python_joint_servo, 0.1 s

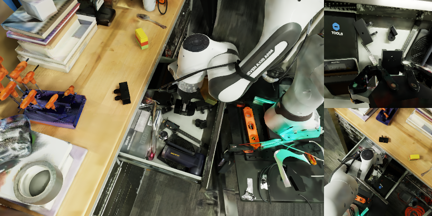R joints 14 -4 -11 -154 -3 152 14, 415 24 282, 0 0 -100, 15 99 0, 45. Camera 466 479 1037, 4 -51 -86, -100 -8 0
arm.servo_j([0.238, -0.063, -0.188, -2.682, -0.051, 2.645, 0.236])
arm.gripper.move(0.045)

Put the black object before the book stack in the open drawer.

arm.servo_j([0.244, 0.094, -0.181, -2.658, 0.020, 2.765, 0.191])
arm.gripper.move(0.005)
